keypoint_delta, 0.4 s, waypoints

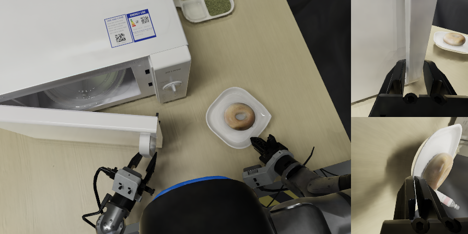R 203 651 103, -38 69 62, -50 -71 50, 3. L -62 596 63, 43 20 88, 90 -1 -44, 24. Camera 708, 0 97 25, 100 0 0

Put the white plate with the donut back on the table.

R514503486520504503527512502 L508498523471504514513504492
